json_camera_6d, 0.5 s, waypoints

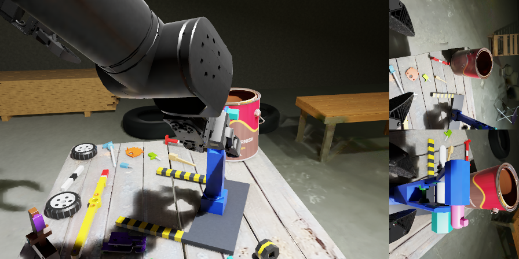R 46 48 622, 21 36 91, 95 13 -27, 54. L -323 -211 881, 79 58 20, -8 41 -91, 92. Camera 467, 0 -91 -41
{"right": {"position": [0.046, 0.048, 0.622], "rotation": [0.217, -0.924, 0.314, 0.953, 0.132, -0.272], "gripper": 0.054}, "left": {"position": [-0.323, -0.211, 0.881], "rotation": [0.606, -0.703, -0.372, -0.077, 0.414, -0.907], "gripper": 0.092}}

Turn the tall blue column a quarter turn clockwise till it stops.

{"right": {"position": [0.047, 0.050, 0.626], "rotation": [0.217, -0.925, 0.311, 0.953, 0.132, -0.273], "gripper": 0.054}, "left": {"position": [-0.323, -0.211, 0.881], "rotation": [0.606, -0.703, -0.372, -0.077, 0.414, -0.907], "gripper": 0.092}}
